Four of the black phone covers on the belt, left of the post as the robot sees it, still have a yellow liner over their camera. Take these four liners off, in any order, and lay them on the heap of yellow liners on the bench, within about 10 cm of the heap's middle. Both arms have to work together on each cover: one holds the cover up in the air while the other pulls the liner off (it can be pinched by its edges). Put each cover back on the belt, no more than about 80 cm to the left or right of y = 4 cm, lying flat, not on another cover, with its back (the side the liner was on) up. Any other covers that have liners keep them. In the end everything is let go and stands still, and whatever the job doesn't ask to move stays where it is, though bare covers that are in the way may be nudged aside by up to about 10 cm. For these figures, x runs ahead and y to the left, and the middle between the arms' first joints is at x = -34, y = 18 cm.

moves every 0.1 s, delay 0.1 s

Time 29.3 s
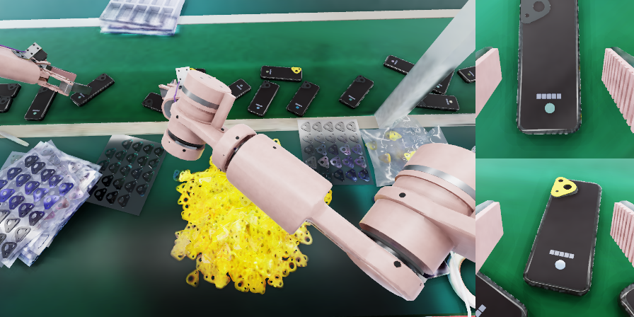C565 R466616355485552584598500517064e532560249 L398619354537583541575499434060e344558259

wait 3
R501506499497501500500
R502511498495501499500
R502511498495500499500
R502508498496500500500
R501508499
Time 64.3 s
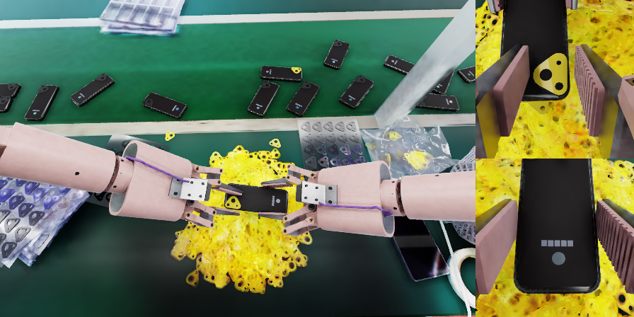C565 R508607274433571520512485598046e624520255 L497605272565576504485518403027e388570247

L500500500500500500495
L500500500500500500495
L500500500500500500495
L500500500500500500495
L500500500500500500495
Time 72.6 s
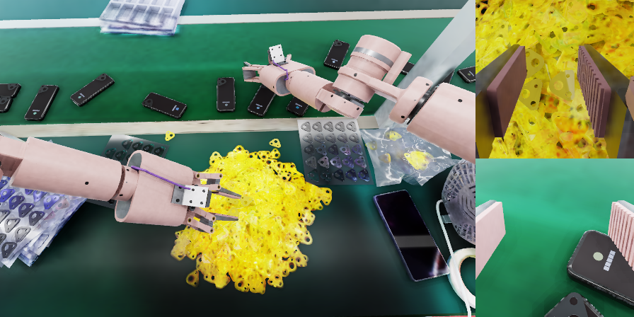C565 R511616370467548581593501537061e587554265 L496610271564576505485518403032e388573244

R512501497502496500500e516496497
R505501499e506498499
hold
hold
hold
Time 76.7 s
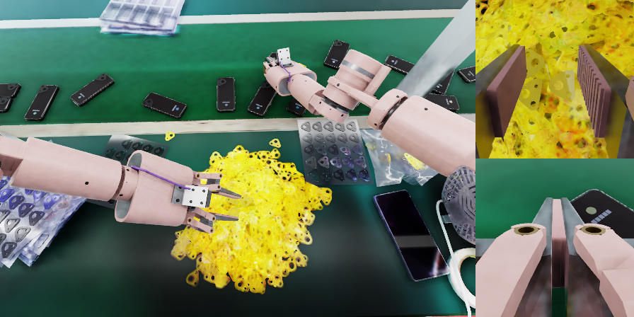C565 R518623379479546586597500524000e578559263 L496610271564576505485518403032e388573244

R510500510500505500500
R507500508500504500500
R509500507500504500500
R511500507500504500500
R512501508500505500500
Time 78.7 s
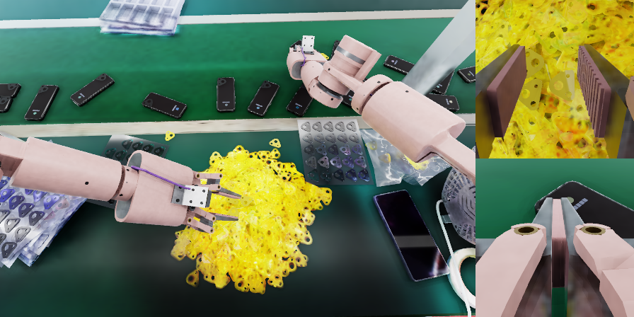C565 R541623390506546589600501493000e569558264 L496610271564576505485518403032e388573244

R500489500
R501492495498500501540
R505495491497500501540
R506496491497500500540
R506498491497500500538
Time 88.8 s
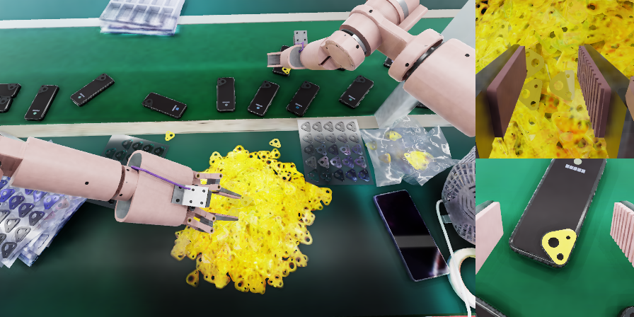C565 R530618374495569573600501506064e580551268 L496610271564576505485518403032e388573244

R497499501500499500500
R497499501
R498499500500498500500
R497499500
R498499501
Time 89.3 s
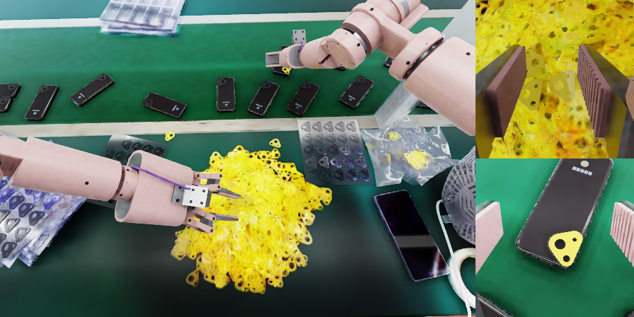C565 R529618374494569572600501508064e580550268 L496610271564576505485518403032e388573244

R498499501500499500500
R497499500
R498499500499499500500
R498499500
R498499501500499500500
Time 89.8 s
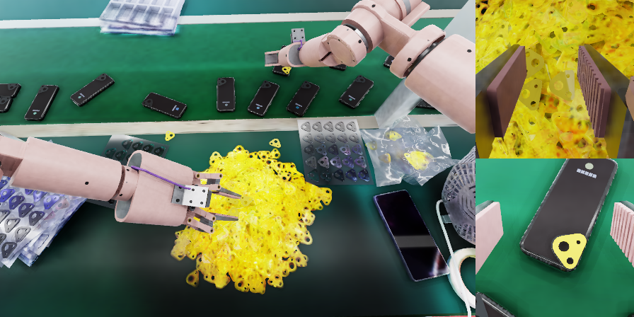C565 R528618374493569572600500510064e580550268 L496610271564576505485518403032e388573244

hold
hold
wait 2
R500500501501501500500e498501500
R501501505502504500500e491503500
R502502508503508499500e481505500
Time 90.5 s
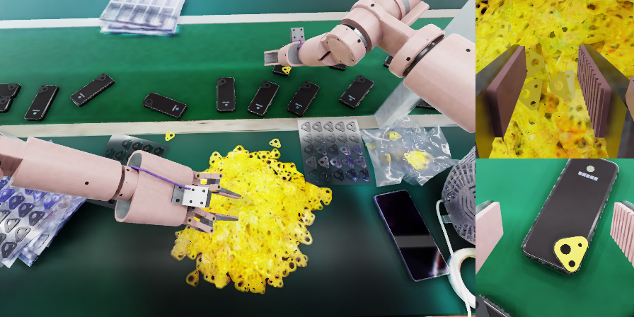C565 R528617375494568573600500509064e578550268 L496610271564576505485518403032e388573244

R502502509504511499500e474506499
R501502507505512500500e471507497
R501502505505513500500e469507496
R500502502505512500500e469505495
R497502499505509500500e473504495
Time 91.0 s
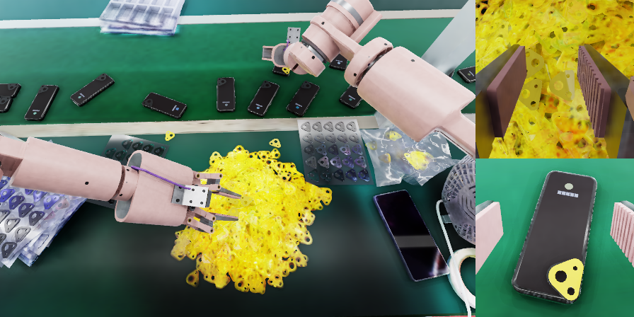C565 R530618380510562578599500487064e565553267 L496610271564576505485518403032e388573244

R497501498504507499500e479503495
R498501498502504500500e486502497
R498500499e495501499
hold
hold
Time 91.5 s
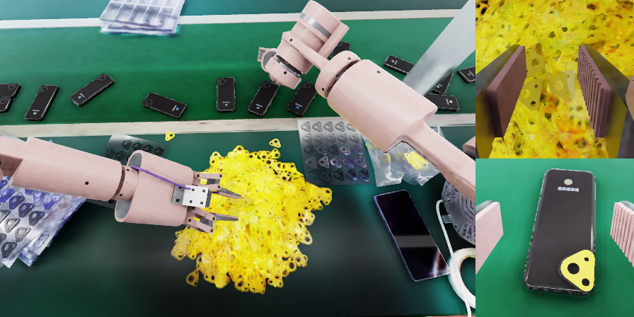C565 R529619379517559579598501479064e557554265 L496610271564576505485518403032e388573244

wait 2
R502505500500502500500
R504510500500503500500
R502508499
R501507499
R500508500
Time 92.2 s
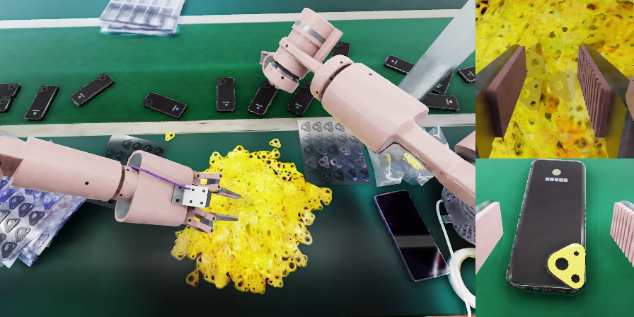C565 R531622379520559579597500476064e555554265 L496610271564576505485518403032e388573244

R500508500
R500506500
R500505500
R500503500
hold
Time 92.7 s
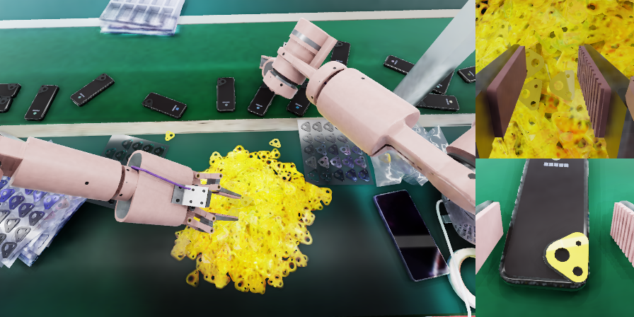C565 R531625379520559579597500476064e552553264 L496610271564576505485518403032e388573244

R500500500500501500471
R499500500500501500471
R499500500500500500479
R500500499500500500489
R500500500500500500489
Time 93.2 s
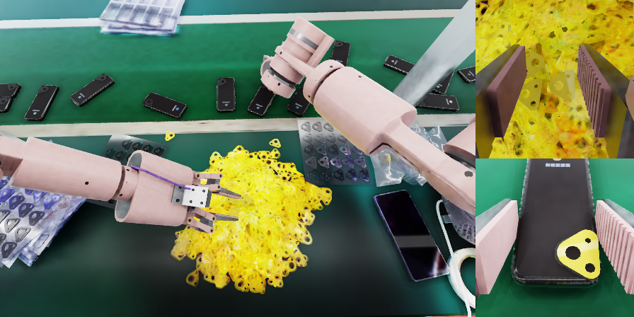C565 R530625379520559579597501475046e551553264 L496610271564576505485518403032e388573244

R500500500500500500489
R500494500
R500488500
R501486500
R501486500
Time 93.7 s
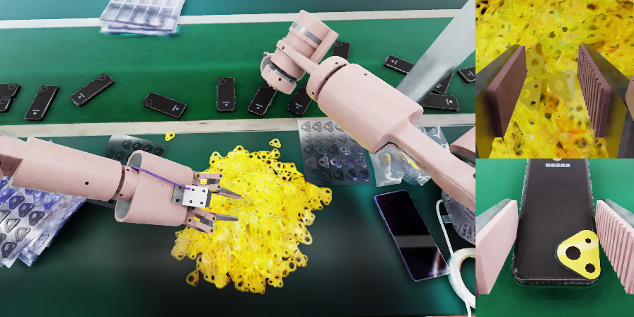C565 R530622379519559579597501475046e553553265 L496610271564576505485518403032e388573244

R500490500
R500496500
hold
hold
hold
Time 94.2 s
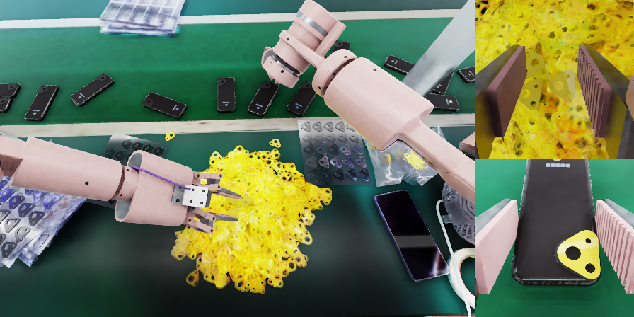C565 R530618379519559579597501475046e556554265 L496610271564576505485518403032e388573244

L492496499497500500500e498500501
L475487496490502502500e494498505
L465478491486504502500e494495507
L472478493490503500500e494497506
L488489498496501500500e497499503
L497498500
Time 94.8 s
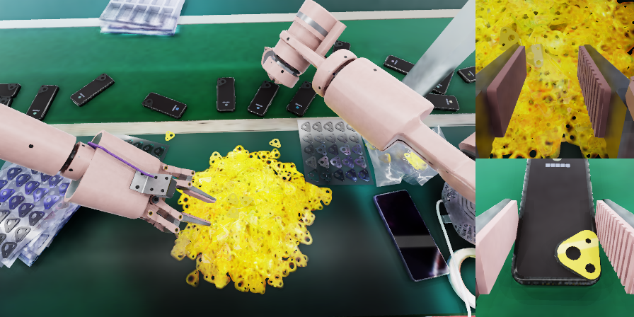C565 R530618379519559579597501475046e556554265 L485602267563577490481502402032e386572246

hold
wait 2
R498499501500499499490e500500500
R495496504501495499490e506501501
R491492507502491499490e516503501
R486488507503487499490e522503501
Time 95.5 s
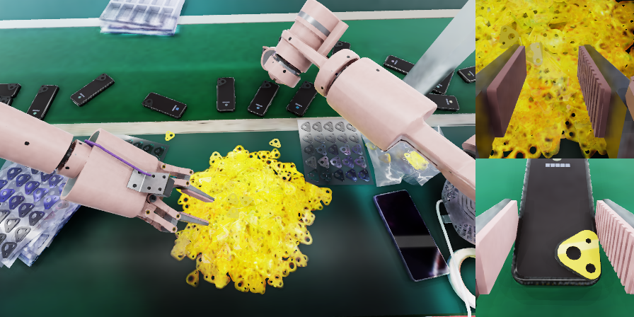C565 R528617380516558580598500481046e558554265 L484602267563577489481502402032e386572246

R479487504503482498490e529504501
R474486498503478496490e534504500
R469487488503475496490e538503498
R464490475504472495490e543502496
R462495460503470494490e545499494
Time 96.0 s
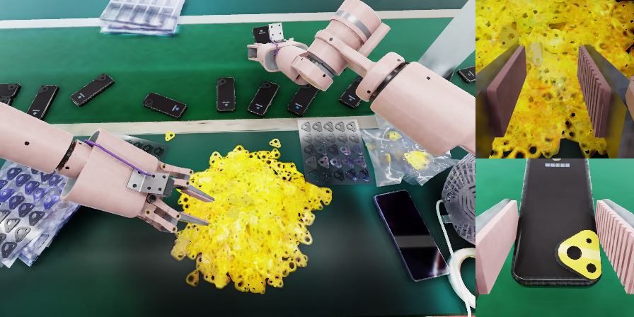C565 R513610377485552584598494521046e575555265 L484602267563577489481502402032e386572246

R462500443502468494490e547497491
R465504427501467495490e548495489
R469508411500468495490e547492487
R476508401499469497490e544489485
R482507394497470498490e542487484
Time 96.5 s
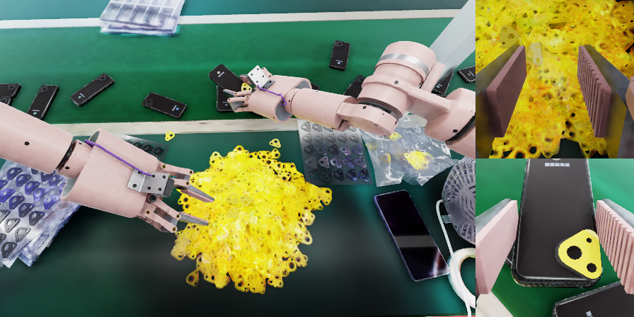C565 R493610338444553563567484573046e599553261 L484602267563577489481502402032e386572246

R491504394496474499490e538486483
R495499396495477501490e534485484
R500495405494481502490e529485485
R503492417494484503490e524486486
R504490433495488503490e519488488
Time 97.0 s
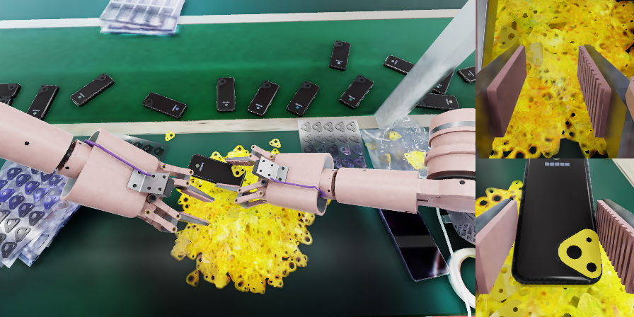C565 R490610284422556528528491596046e617546253 L484602267563577489481502402032e386572246

R504492453496492502490e513491492
R502495473498495501490e507495495
R502498491e503498498
hold
hold
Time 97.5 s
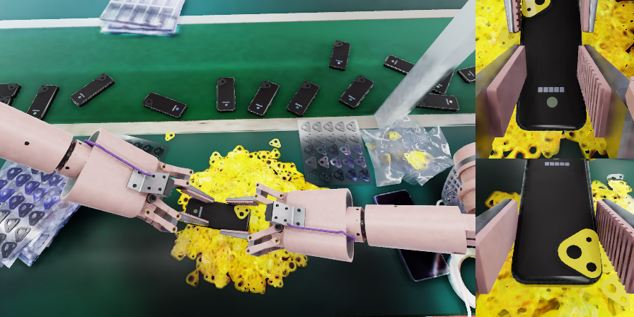C565 R492607267418555517517496598046e623543250 L484602267563577489481502402032e386572246

hold
hold
L499502501500500500532
L499503501500499500532
L499504501500499500522
L499504501500500500505
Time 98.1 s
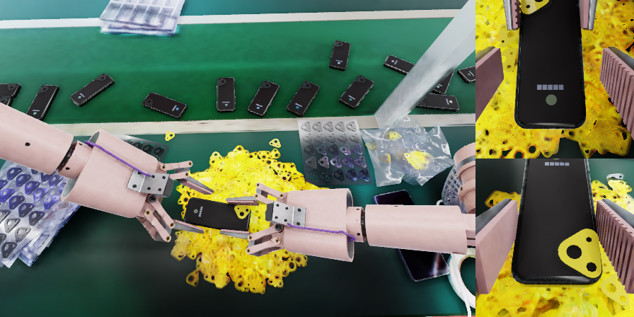C565 R492607267418555517517496598046e623542250 L484603267563577489481502402061e386572246

L499502500
hold
L500501500
L500503500
L500503500
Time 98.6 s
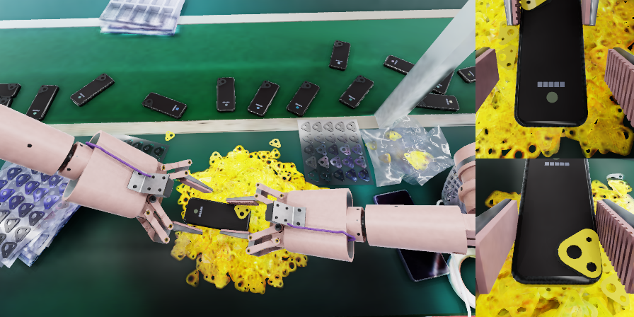C565 R492607267418555517517496598046e623542250 L484604267563577489481502402063e385573245

L499503500
L500503500
L500503500
L500502500
L500502500
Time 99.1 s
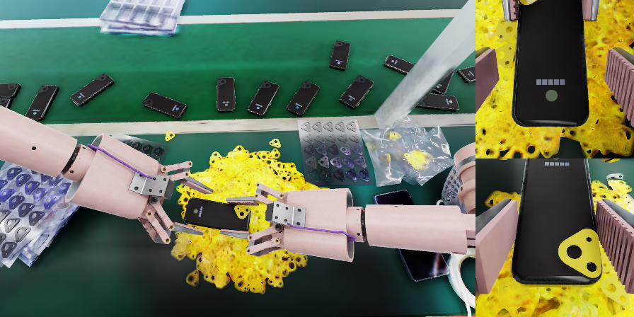C565 R492607267418555517517496598046e623542250 L484605267563577489481502402063e385573245

L500503500
L500503500
L500502500
L499502501
L499503501
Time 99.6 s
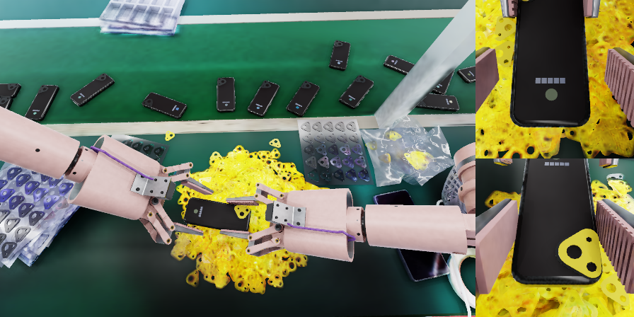C565 R492607267418555517517496598046e623542250 L484606267563577489481502402063e384574245

L500503500
L500501500500500500470
L500500500500500500470
L500500500500500500479
L500500500500500500488
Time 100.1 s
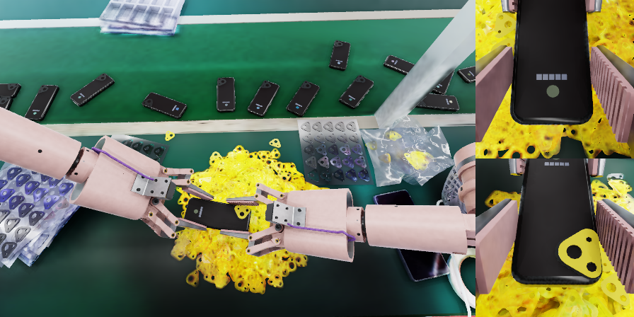C565 R492607267418555517517496598046e623542250 L484607268563577489481502402046e384574244

L500500500500500500488
L500500500500500500488
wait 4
R500500500500500500517
R500501500500500500517
R500500500500500500514
hold
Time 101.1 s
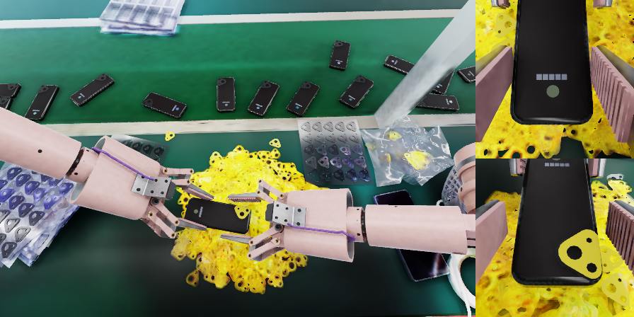C565 R492607267418555517517496598060e623542250 L484607268563577489481502402046e384574244

hold
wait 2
R502497500499501496500
R505493501497501492500
R505489502497500492500
R505489502498500492500
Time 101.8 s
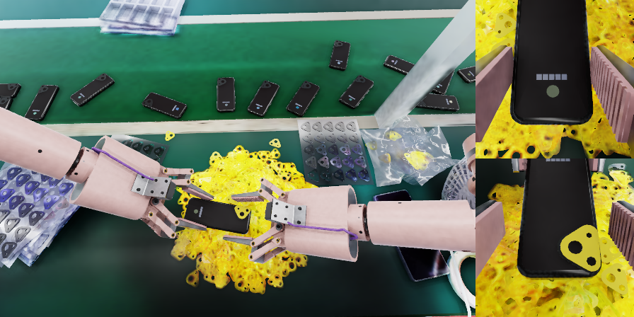C565 R493606266423562515518498598061e622541252 L484607268563577489481502402046e384574244

R505490503498500492477
R505490505497500492477
R505491505497500492484
R505492505497500492500
R502495503499500495500
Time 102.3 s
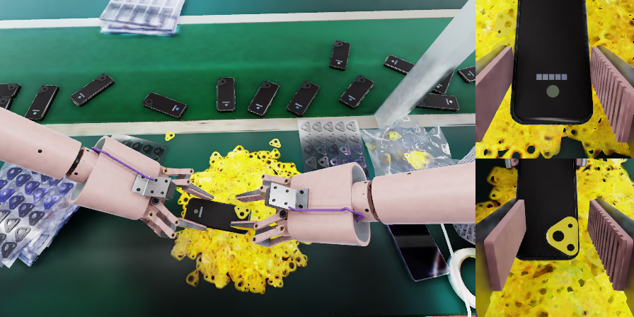C565 R497602268434574512518500598038e618535258 L484607268563577489481502402046e384574244

R499497502
hold
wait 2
R500501500500500501494
R500503500499500501494
R501504500
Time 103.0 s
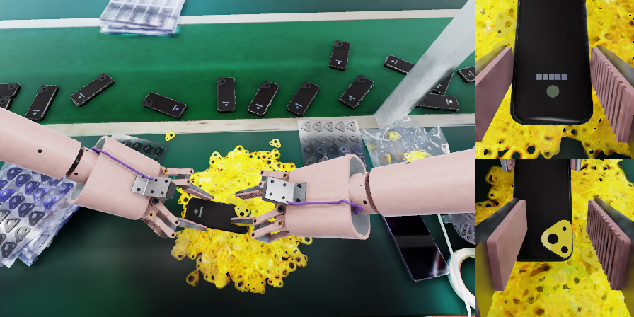C565 R497601269435575512518500598035e616533260 L484607268563577489481502402046e384574244

R500503501500501500500
R500503501
R500502500
R500502500
R500503500500501500500
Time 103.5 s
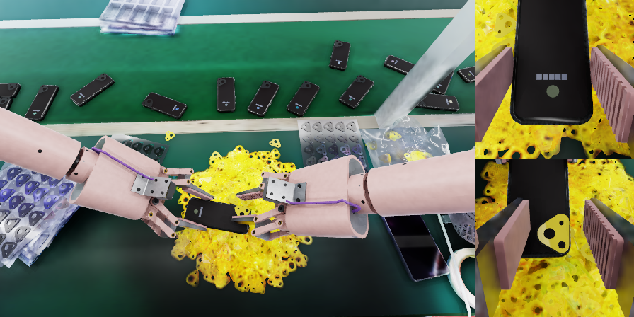C565 R497602269436576512519501598033e616534260 L484607268563577489481502402046e384574244

hold
R500501500
R500502500
R500503500
R500503500
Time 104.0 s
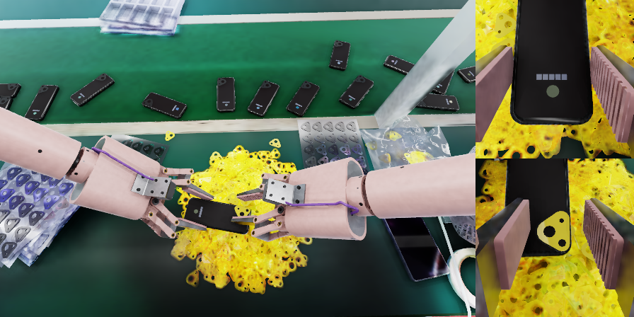C565 R497603269436576513520501598033e616535260 L484607268563577489481502402046e384574244

R500502500
R500502500
hold
hold
hold
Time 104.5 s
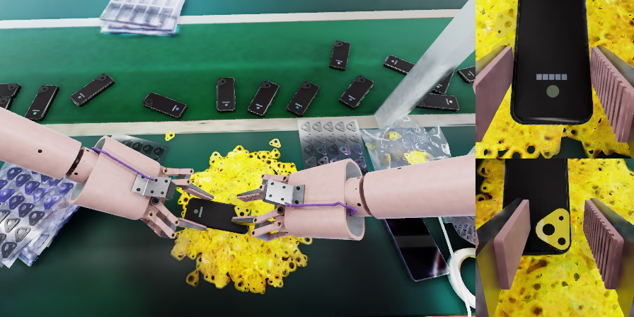C565 R497604269436576513520501598033e616535259 L484607268563577489481502402046e384574244

hold
R499502500
R498504500
R499503499
hold
R500500500500500500495
R500500500500500500495
